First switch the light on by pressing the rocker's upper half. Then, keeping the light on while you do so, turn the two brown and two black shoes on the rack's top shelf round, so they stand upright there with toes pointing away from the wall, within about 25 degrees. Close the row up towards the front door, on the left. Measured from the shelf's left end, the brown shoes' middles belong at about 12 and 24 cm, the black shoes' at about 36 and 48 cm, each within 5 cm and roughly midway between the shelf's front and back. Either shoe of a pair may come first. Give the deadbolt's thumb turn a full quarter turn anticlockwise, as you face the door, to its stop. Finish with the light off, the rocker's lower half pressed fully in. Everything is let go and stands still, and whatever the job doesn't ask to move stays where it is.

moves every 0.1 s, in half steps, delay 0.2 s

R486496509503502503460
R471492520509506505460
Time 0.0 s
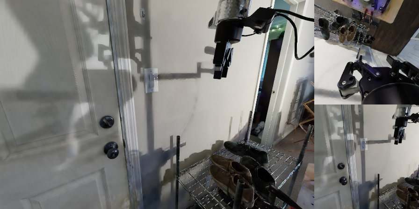C516 R553512359493600505438499422088e650448279

R448486536515510511460
R430482550520516513460
R437484545517516511460
R433482553519516509460
R429476560520518510467
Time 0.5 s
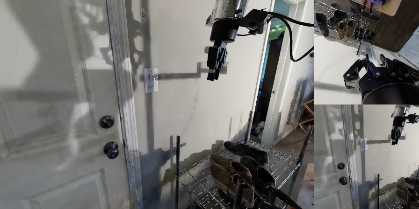C516 R547511362487599511435500424040e649448280

R424472563522518512484
R418470566523520513493
R415470569523520513500
R417472568523520513500
R415472566522518515500
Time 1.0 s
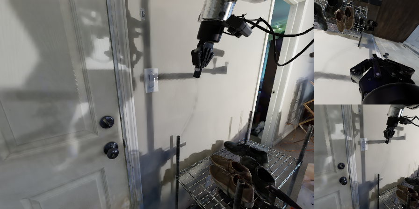C516 R536509370481595523429503430000e644446282

R414470568523518516500
R415470566521518516500
R415470566522518517500
R414468568522518517500
R418470563519518518500
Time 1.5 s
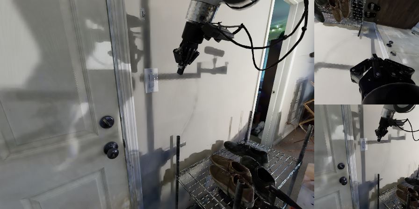C516 R520504381474588539421504439000e635445287

R436476550515514513500
R443478542512510511500
R451478539512510511500
R454476536512510511500
R456478533510508509500
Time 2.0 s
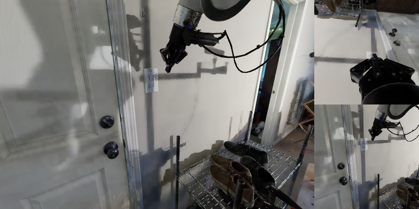C516 R509502390470581550416503446000e628444292

R460480529508506510500
R464482527508506510500
R469482526507506507500
R470484524507506507500
R471484523507506507500
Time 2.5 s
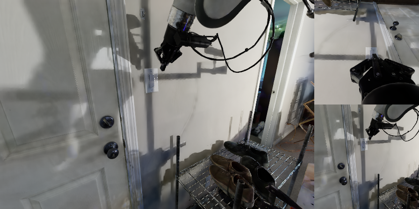C516 R504500393468578555414501449000e625444295

R473484521507504507500
R478486518506504505500
R481488515504502504500
R485488513
R486486512
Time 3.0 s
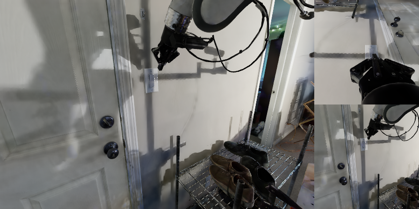C516 R502499395468576557413501450000e623444297

R486486512
R488488510
R489490509
R492496506
R494498503
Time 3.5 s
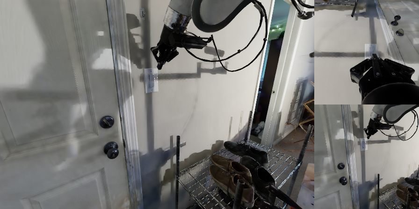C516 R501498396467575558413501451000e623444298

hold
hold
hold
hold
R496514507
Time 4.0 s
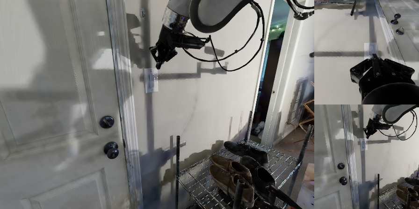C516 R499498397467574558413500451000e622444299

R491530516
R483550528
R479562532497498500500
R480560531
R479548532
R480530531
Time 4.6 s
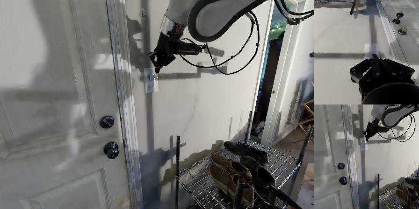C516 R498504400467574559413501451000e620444302

R480518528500498500500
R481512524
R482506519
R485504516
R485500516
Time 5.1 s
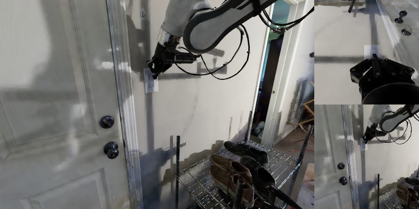C516 R495510406467575558413500450000e616446309

R487500518
R488500516
R492502512
R495502509
R496502507
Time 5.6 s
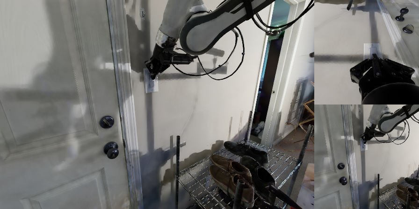C516 R493510408466574558414500450000e615446312

R496502507
R496502507
R496502507
R496502507
R496502507
R496502507
R496502507
R496502507
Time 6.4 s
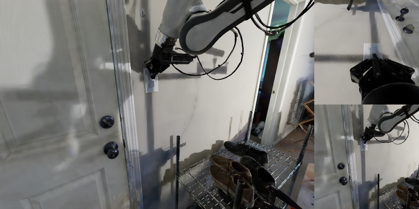C516 R492510408467575558414500450000e615446312

R496502507
R496502507
R507500490
R516498474
R534502450497502503500
R555506428496506504500
R567508415495508506500
R589524414488518510500
R605538420482528516500
R599536436484526515500
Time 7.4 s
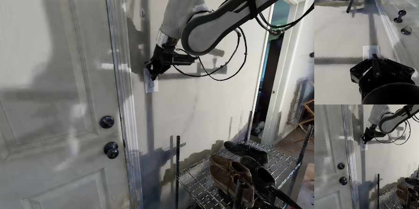C516 R494511404466575557413498451000e616446310

R601548451481530518536
R602556463477536519536
R605564468474542522535
R608568471474544522522
R609568472476546524508
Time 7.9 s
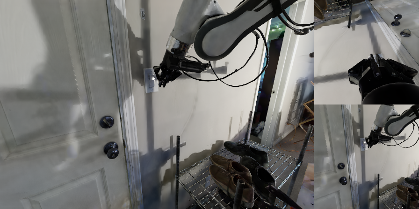C516 R505520398469579553406485468021e621444302

R610568471476548524500
R610566471476548524500
R610564471477548522500
R610562471477548522500
R609562472478550521500
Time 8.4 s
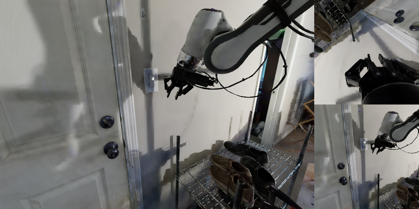C516 R517535397473584548405470498036e622444300

R609562472478550521500
R609562472478552521500
R609562472478552521500
R608560474480552519500
R608560474481552518500
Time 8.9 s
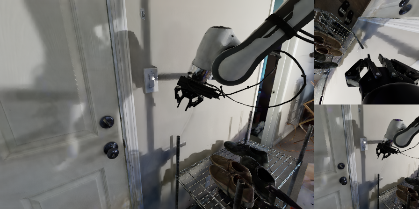C516 R530549396476588541413462530036e623444299

R605560474480554517500
R605562474480554517500
R602564477480554517500
R601566478482554516500
R600570480481554515500
